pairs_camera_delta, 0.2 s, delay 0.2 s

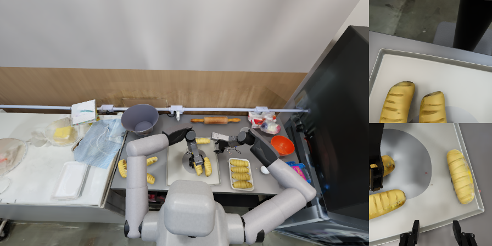R 215 164 1048, -45 33 83, 23 -86 46, 50. L 87 279 1032, 23 84 48, -95 29 -6, 63. Camera 1018, 0 -62 -78

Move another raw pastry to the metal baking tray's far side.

R: position x=-5 y=+6 z=-2 rotation rx=-0.6 ry=-5.3 rz=-8.4 grip=+15 | L: position x=+1 y=+5 z=+3 rotation rx=-0.9 ry=+0.2 rz=-0.1 grip=-12
